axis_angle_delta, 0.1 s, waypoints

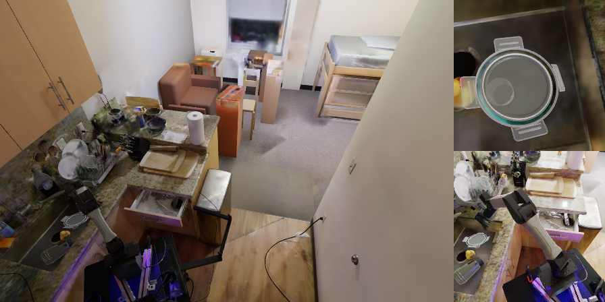R 508 236 57, 33 53 -78, 76 -64 -11, 74. Camera -786 -352 1499, 67 -29 -68, -40 -92 0

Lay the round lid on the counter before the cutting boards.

position: 0.6 2.8 -6.3; rotation: 0.12 0.25 0.96 8.2
